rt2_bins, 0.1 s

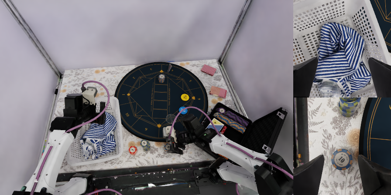R 154 -96 67, 4 81 -59, 100 -6 -1, 59. L 306 245 185, 67 -22 -71, -28 -96 3, 88. Camera -101 15 930, 54 -3 -84, -9 -100 -2

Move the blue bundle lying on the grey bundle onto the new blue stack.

0 127 128 123 128 129 128 81 128 128 128 128 128 128 0
